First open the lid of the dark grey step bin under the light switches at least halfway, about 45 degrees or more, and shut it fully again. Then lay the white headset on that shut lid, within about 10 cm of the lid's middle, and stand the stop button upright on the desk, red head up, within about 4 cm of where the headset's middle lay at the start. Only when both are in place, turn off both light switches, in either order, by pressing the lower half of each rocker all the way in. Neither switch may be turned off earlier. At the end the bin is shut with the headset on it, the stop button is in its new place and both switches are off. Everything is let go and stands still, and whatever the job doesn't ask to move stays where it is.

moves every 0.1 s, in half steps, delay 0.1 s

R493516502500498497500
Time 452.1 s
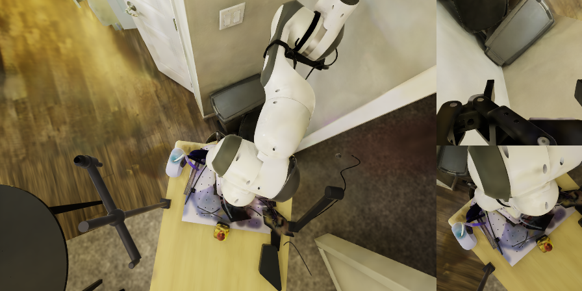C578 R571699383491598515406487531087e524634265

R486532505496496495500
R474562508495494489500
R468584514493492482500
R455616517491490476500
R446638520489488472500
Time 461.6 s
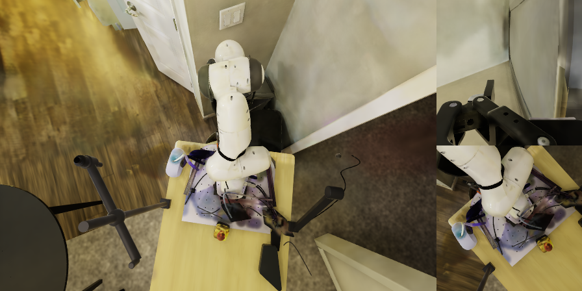C578 R539813421553580526427559465087e511665342

R500490493
R500496497
hold
R500504503
R500506503
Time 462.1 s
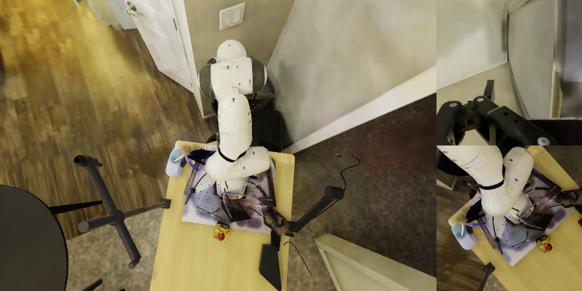C578 R539812420553581525427558464087e512664340

R500504503
R500504503
R500504503
R500504503
R500504503
R500504503
R500504503
R500504503
R500504503
R502504504
R502504504
R502502504
R502502504
R502500504
R502500504
R491510498
R482522494502500497500
R460546483504500495500
R442566475503500492500
R426590468505500489500
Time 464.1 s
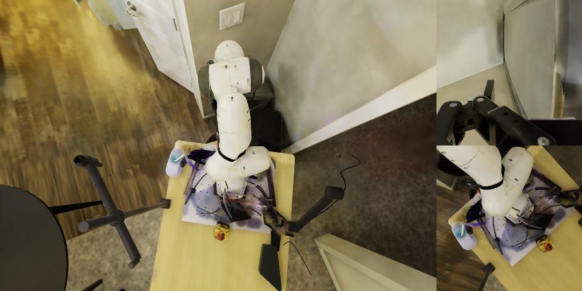C578 R535817418553581525427558465087e508668343

R419606465507498488500
R419618468508498486500
R424626472508498486500
R434632479508498486500
R440636483508498489500
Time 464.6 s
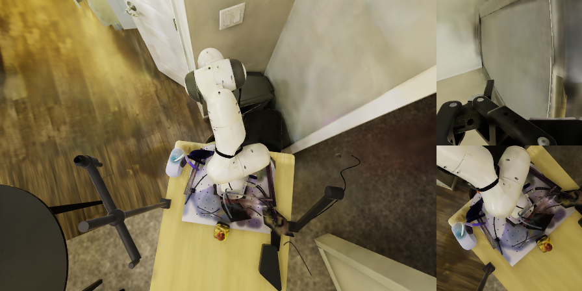C578 R519839409558577526430563466087e496684348

R451642489508498493500
R456646492506498495500
R467646498504498498500
R473646500
R482634504502498501500
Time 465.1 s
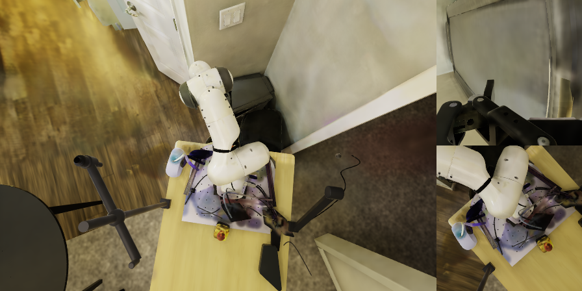C578 R509866404559577527431564466087e489707351

R487622508503498502500
R493610510502500504500
R497604510500500507500
R499588512498502509500
R499578512498502509500
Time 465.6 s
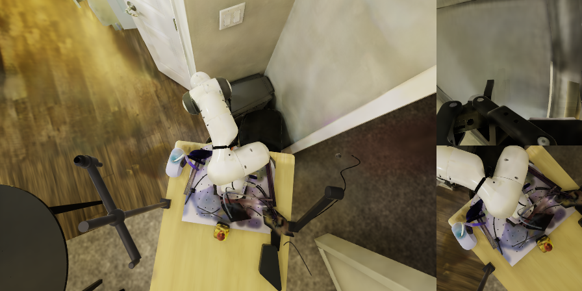C578 R507888403556578527430562466087e490728351

R499568512496500509500
R497562510496500509500
R493552510496500509500
R488546506496500509500
R479534502494498508500
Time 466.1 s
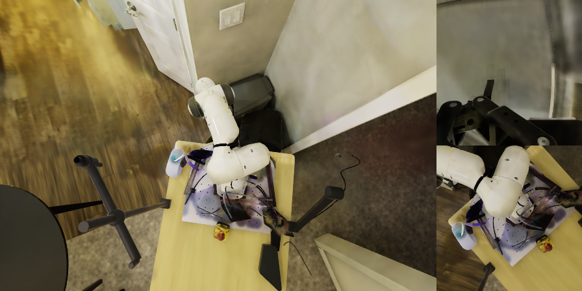C578 R506898403553581526427559466087e493737350

R472526497494498508500
R468514494495498506500
R464504491
R471500489
R480500490
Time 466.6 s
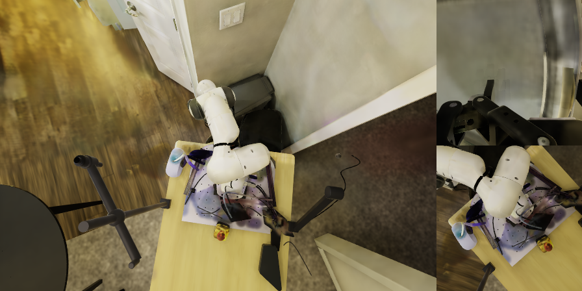C578 R502901403551582525425557465087e494741349

R489498492
R492498494
R492498494
R492498494
R492498494
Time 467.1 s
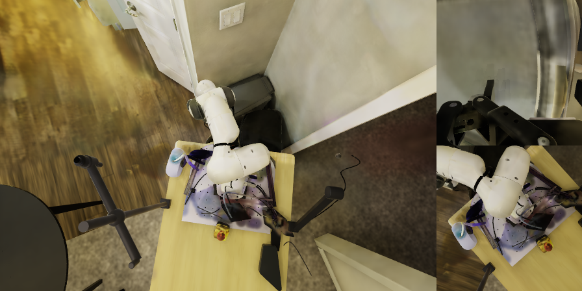C578 R501901402550583524425556464087e494741349

R494498495
R495498496
R500498497
hold
hold
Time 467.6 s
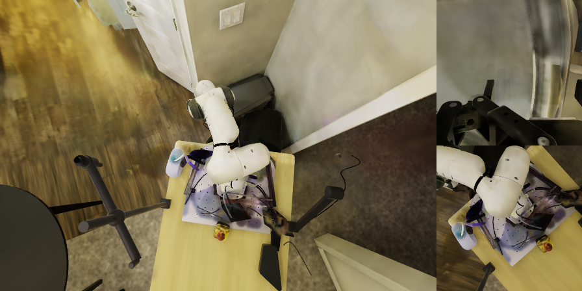C578 R500901402550583524425556464087e493740349

hold
hold
hold
hold
hold
R503496500
R502496501
R502496501
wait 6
R494484498
R489468495
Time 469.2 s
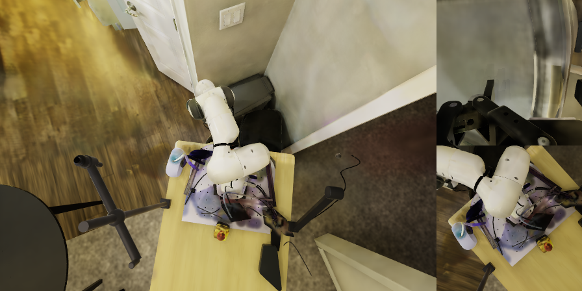C578 R500901402550583524425556463087e493738350

R478436489
R467408484503502500500
R459384472504504501500
R456366462507506500500
R453346448509510502500
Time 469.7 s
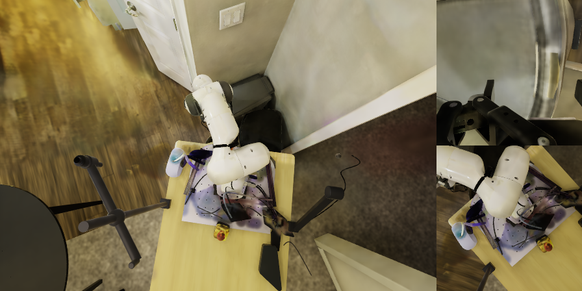C578 R495888400549584523424554465087e490724350

R453330438510512503500
R454318431514514505500
R456308428514514505500
R456304428516514505500
R458302429516514505500
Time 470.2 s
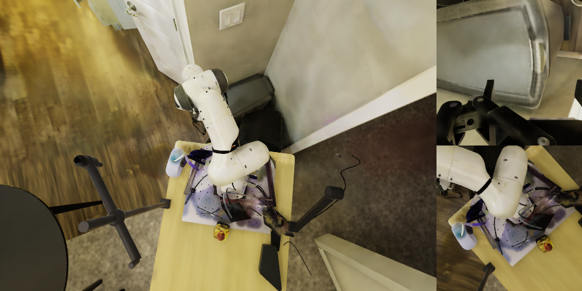C578 R485859390547585524418552475087e485695346

R461300432518516503500
R462300433516516502500
R462302430516518502500
R459306430516518505500
R456310425516518505500
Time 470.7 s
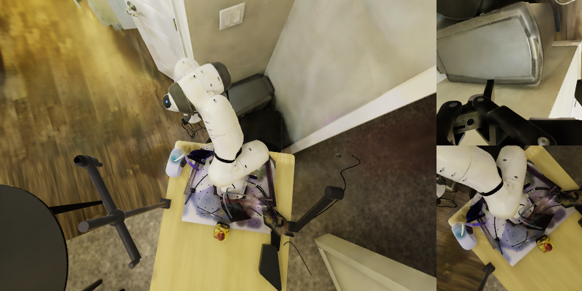C578 R473823376543587525413547488087e488663329

R455314422517516507500
R452318417516516509500
R449322413515516511500
R445330405513514512500
R443338399511512513500
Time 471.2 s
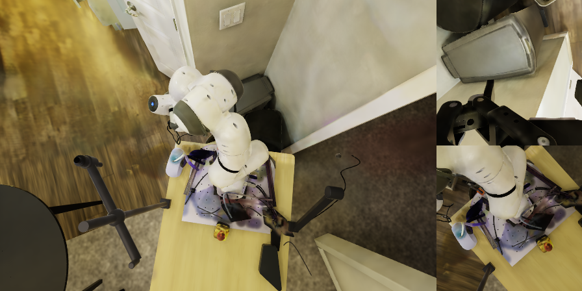C578 R463797360538589525408539501087e497644307

R438350388508512516500
R435360383507510520500
R431374375505508524500
R428384368503508527500
R433396359500508527500
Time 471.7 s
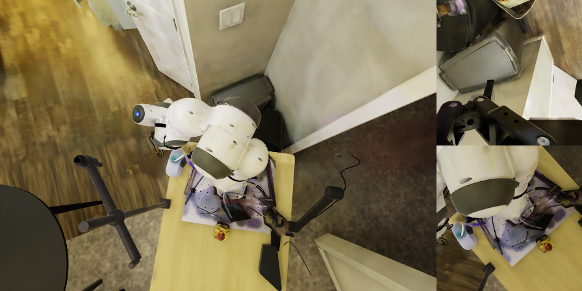C578 R447773334524595522403522511087e511634278

R437406349498510526500
R451426337492510524500
R463444327486514522500
R486474323481516519500
R504496322478518513500
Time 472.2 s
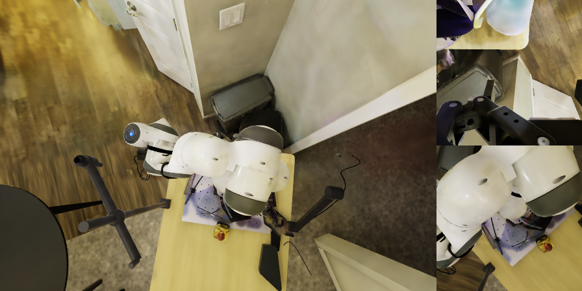C578 R439765302509599512402507518087e526634263

R514516342477516508500
R515526362478514506500
R507544403484510505500e494500501
R497560433489508505500e458494509
R491560461496504502500
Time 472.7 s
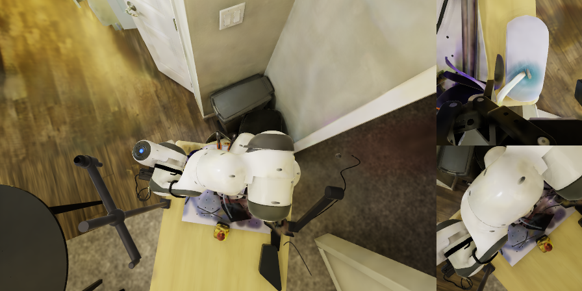C578 R443771283505600500403505525087e532635261

R486556475
R480538480
R476522482
R474510481
R474502481
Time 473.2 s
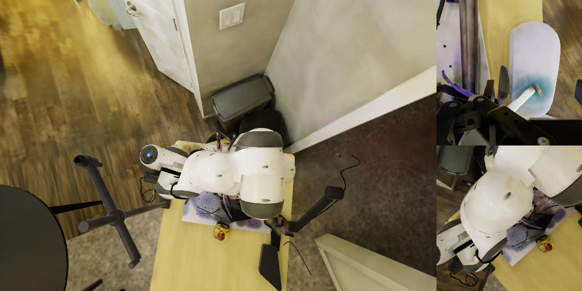C578 R444778282505600500403504525087e527634262

R474498481
R475498484
R481498489
R490500493
R497502498
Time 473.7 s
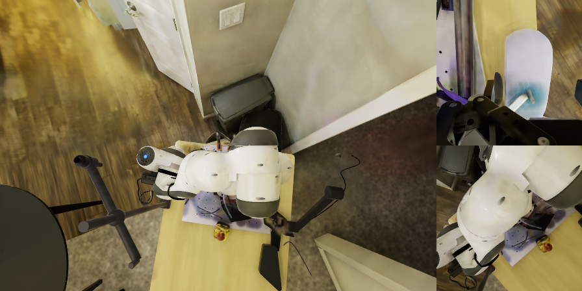C578 R441778280504600499403504525087e525634263

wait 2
R504498501
R504496501
R504496501
R504496501
R504496501
R504496501
R504496501
R504496501
R503496502
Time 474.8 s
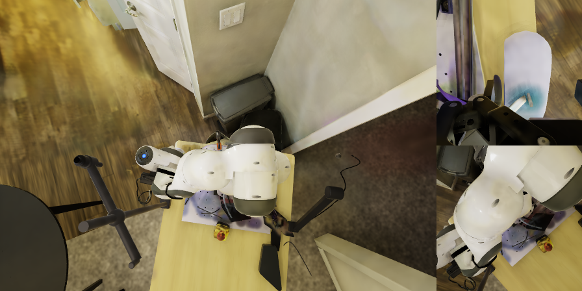C578 R441778279505600499403505525087e523634264

R502498501
hold
hold
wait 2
R501516498
R499528494
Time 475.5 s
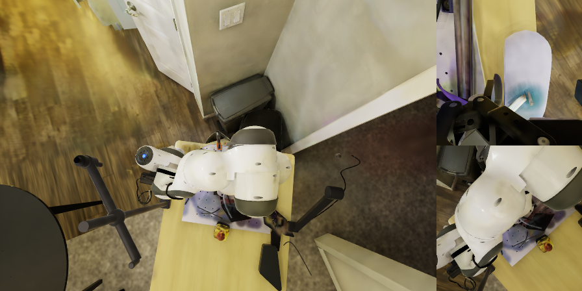C578 R441778279505600499403506525087e522634264

R495548494
R489564495
R490572497
R490572500
R490568500
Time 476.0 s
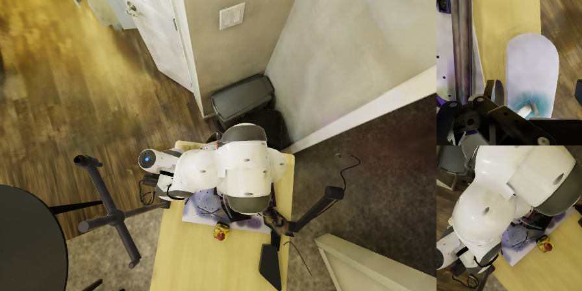C578 R442786279505600500403505525087e515634267

R488562499
R487558498
R487556498
R486554495
R486554495493502502500
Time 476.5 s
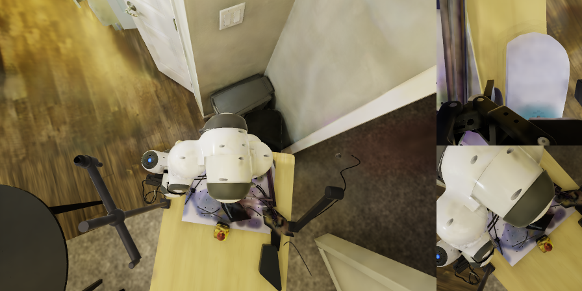C578 R443794280506600501403506525087e504635274

R486554492493502502500
R485552494493502502500
R483536493493502502500
R482520491493502502500
R480504490495502504460
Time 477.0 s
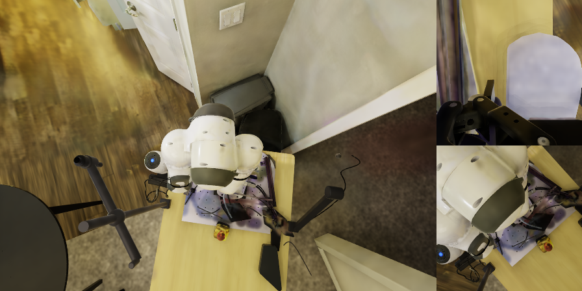C578 R443799280507600501403506525087e498636279

R480494493495502504460
R485486494495502504460
R487482498498500503460
R490468503499498502460
R491456508500498503460
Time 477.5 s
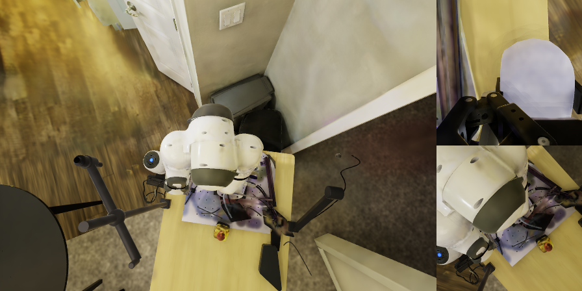C578 R442798277506600498404507527068e500636277

R492434511502496504460
R491416513504496505490
R490406510504496505490
R491400508504496505490
R490412507504496505490
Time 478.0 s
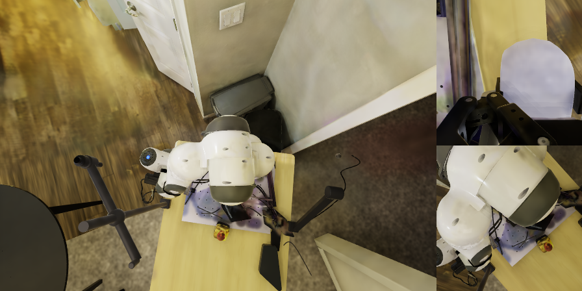C578 R443786278508600498404508527068e513634268

R490424507502496507490
R489448505501498506490
R490468503
R492482501
R492488501
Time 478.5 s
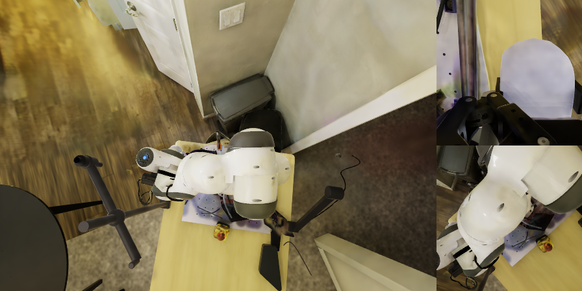C578 R443779279507600500404507526068e523634262

R492490501
R490490500
R490490500
R493492500
R494494498
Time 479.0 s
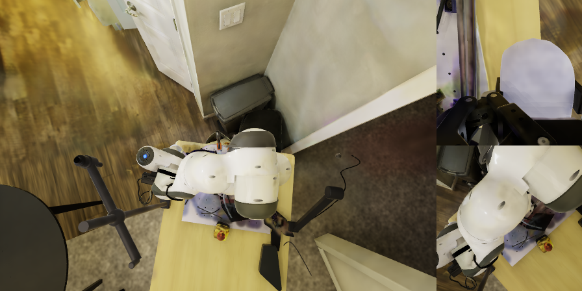C578 R442779279506600499404506526068e524634262

R496496499
hold
hold
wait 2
R497498518500498500490
R497498535500496500490
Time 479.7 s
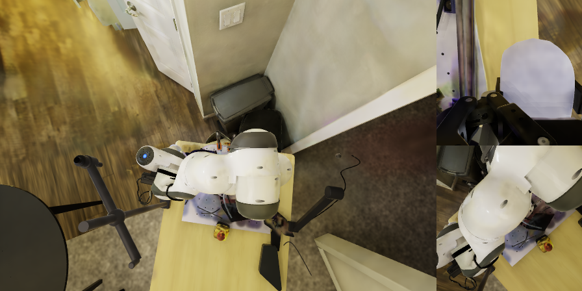C578 R442778279505600499403505525068e525634262

R497496572502492501490
R496494604502490501490
R495492642503486502490
R494490667504484501490
R493492681504480501490
